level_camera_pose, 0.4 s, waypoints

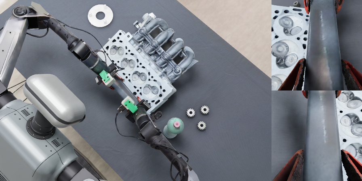R 2 1255 282, -26 69 67, 73 -31 61, 50. L -76 1253 376, 62 67 -41, -73 31 -61, 50. Camera 1424, 1 96 26, 100 -1 0
R501814321474569567573469561050 L481813344562567459427531439050

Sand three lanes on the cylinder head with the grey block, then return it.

R476813318458573554576495565008 L457814342548571449424504435007
